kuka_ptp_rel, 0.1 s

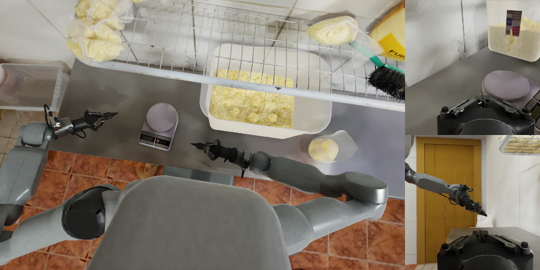R joints -9 24 -85 112 43 47 -13, 244 30 139, 10 99 8, 99 -10 1, 0. L joints 127 -30 -80 -102 -47 -4 57, 331 387 132, 57 -69 -45, -77 -63 0, 0. Camera 124 -33 963, 20 3 -98, 15 -99 0

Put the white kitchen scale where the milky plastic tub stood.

R: PTP_REL {A1 -4.69, A2 0.72, A3 5.29, A4 -0.98, A5 0.43, A6 -0.16, A7 -2.20}
L: PTP_REL {A1 -0.14, A2 0.64, A3 0.84, A4 0.06, A5 0.17, A6 -0.20, A7 -0.43}
